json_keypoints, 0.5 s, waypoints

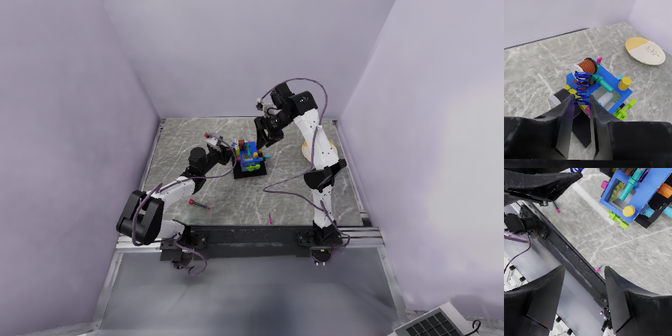R 307 -43 307, 9 59 -80, 55 -70 -45, 54. L 360 98 208, 79 -61 -8, -59 -79 15, 20. Camera -196 22 937, 53 -3 -85, -2 -100 2
{"right": {"points": [296.2, -113.4, 403.9, 286.5, -16.9, 324.2, 327.0, -69.0, 290.5]}, "left": {"points": [264.9, 170.9, 217.7, 348.2, 82.6, 211.5, 371.7, 114.1, 205.4]}}

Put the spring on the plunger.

{"right": {"points": [301.7, -115.7, 386.1, 279.4, -8.3, 324.8, 315.0, -53.5, 277.7]}, "left": {"points": [234.7, 148.0, 221.4, 287.9, 41.4, 239.0, 304.8, 52.0, 240.9]}}
